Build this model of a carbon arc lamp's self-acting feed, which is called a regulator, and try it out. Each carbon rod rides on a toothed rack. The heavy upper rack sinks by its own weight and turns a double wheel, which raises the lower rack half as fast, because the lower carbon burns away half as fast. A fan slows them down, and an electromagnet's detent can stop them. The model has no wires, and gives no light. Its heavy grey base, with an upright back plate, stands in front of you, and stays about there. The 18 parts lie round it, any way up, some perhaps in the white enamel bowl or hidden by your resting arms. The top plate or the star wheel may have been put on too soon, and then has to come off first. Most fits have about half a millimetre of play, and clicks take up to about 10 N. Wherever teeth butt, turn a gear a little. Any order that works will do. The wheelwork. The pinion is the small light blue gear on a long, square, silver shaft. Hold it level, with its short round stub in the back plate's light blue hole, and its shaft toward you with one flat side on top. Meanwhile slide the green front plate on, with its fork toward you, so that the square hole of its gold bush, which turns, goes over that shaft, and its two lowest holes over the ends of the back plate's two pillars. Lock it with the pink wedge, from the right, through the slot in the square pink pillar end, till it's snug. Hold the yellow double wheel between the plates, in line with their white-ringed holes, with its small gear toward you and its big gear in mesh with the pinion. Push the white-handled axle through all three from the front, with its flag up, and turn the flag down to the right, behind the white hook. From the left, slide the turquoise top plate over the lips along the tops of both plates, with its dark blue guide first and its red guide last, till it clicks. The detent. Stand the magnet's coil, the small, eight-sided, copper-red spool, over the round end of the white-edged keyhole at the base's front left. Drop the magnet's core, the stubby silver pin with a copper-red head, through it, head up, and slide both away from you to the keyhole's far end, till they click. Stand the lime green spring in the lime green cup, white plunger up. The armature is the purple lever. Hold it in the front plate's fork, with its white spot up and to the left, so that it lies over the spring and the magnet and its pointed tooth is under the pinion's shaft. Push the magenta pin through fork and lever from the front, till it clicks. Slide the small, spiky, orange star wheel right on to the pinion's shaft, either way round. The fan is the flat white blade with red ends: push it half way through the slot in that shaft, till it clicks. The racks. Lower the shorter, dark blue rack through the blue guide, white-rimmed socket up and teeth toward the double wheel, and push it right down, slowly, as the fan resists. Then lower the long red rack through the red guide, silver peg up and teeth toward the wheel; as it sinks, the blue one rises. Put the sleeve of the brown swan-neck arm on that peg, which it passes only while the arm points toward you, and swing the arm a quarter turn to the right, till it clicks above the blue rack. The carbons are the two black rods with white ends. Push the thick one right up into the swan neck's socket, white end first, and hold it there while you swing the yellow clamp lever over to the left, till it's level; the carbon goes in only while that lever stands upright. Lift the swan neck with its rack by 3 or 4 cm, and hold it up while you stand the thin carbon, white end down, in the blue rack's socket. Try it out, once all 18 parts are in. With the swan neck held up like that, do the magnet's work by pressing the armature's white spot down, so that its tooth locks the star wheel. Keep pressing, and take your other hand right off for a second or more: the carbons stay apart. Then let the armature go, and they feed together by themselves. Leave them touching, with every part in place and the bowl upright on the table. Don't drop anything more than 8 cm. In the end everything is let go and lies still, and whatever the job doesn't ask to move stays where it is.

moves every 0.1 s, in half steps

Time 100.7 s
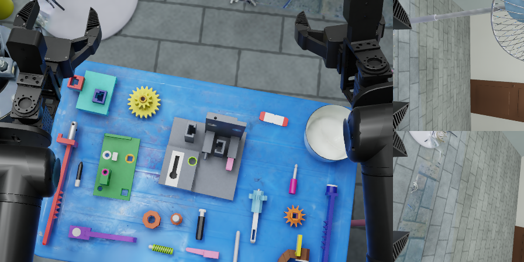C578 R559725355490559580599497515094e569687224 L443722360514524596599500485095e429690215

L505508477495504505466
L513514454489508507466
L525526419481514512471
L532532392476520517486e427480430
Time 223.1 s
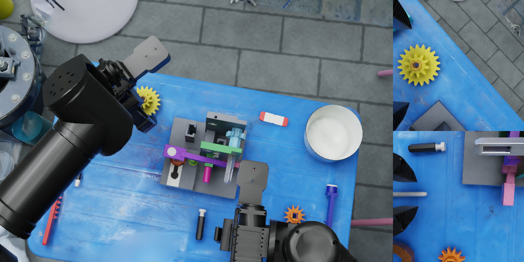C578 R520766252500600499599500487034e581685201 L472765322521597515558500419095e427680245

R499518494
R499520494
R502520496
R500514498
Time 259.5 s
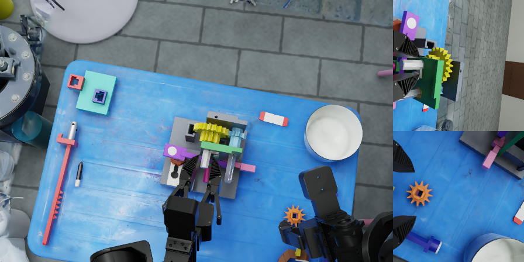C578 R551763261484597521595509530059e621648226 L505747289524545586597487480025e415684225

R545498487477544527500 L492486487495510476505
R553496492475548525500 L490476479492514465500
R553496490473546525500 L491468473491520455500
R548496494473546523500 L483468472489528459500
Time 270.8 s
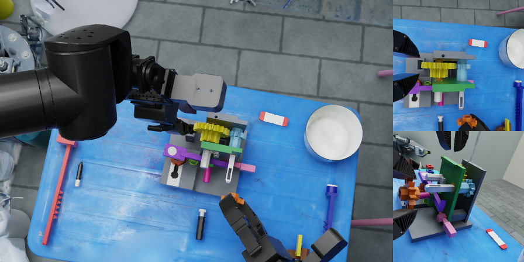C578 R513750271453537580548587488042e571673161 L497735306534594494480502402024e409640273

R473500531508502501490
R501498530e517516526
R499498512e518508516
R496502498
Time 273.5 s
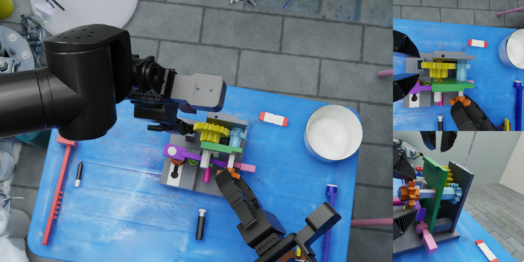C578 R514749283454535581548587490042e577678173 L497735306535594494480501402024e409640273

R506500515e512504517
R506500515e512504519
R504500516
R504500516
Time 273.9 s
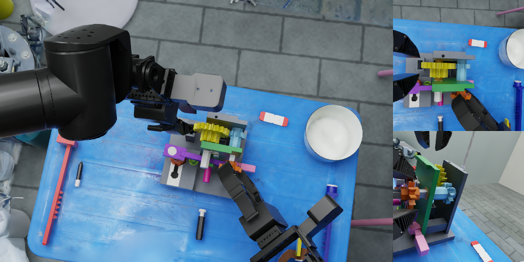C578 R514749286454535581548587490042e579679176 L497735306535594494480501402024e409640273

R504500516
R503500512
R503500510
R503500508
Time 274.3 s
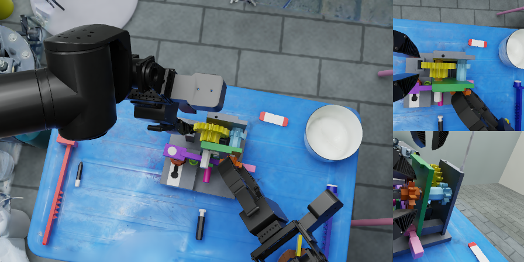C578 R515749288454535581548587490042e579680177 L497735306535594494480501402024e409640273

R503500506
hold
hold
hold
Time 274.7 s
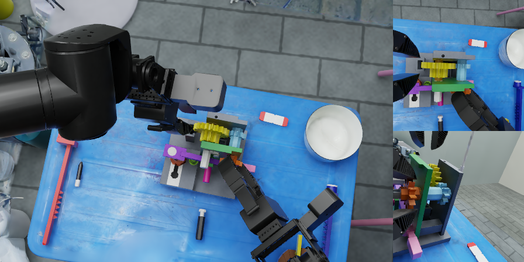C578 R515749289454535581548587490042e579680177 L497735306535594494480501402024e409640273

hold
R502500504
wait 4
R500500500500500500514
R500500500500500500514
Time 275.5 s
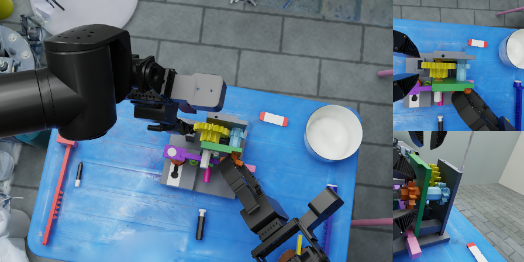C578 R515749289454535581548587490042e579680177 L497735306535594494480501402024e409640273

R500500500500500500511
R500500500500500500505
hold
hold
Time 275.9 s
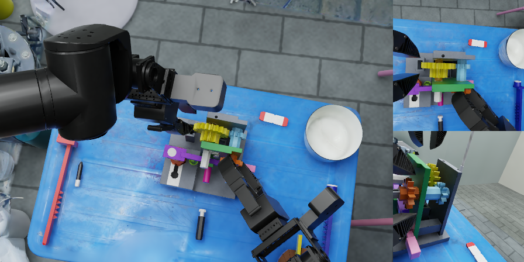C578 R515749289454535581548587490054e579680177 L497735306535594494480501402024e409640273

hold
hold
R508494485
R516486468
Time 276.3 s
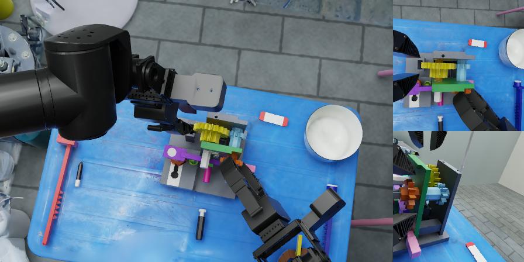C578 R516749287454535582548587490054e581679177 L497735306535594494480501402024e409640273

R531484454498494486500
R539484451497488472500
R536492478497480456493
R524502497496474444493
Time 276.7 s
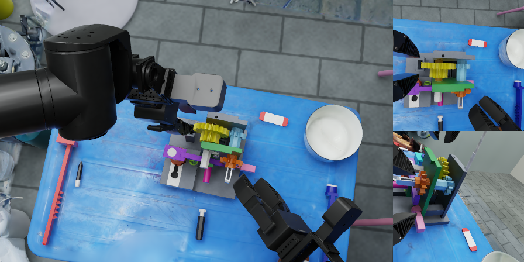C578 R524748280457550575570571493051e591673175 L497735306535594494480501402024e409640273

R521498512497470442495
R518498512496466444500
R518500514494462446500
R520498516492460449500
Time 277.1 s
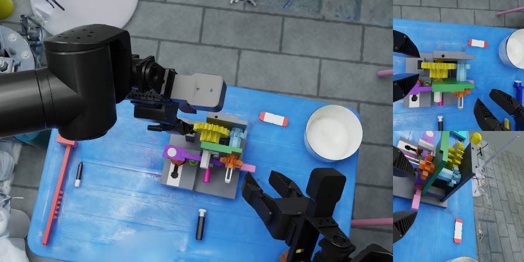C578 R529750282465571561593536511048e602671187 L497735306535594494480501402024e409640273

R521498524492456451500
R520498530490454453500e515506593
R523498542489454455500e500512605
R520498552487452459500
